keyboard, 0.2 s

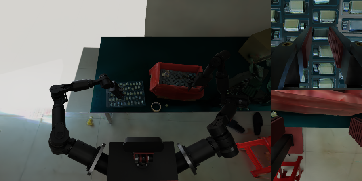R 467 1061 584, 0 100 2, 100 0 0, 86. L -111 1262 626, 32 95 3, 9 0 -100, 25. Camera 1301, 1 88 48, 100 -1 0

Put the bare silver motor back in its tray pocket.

L> f1 x5
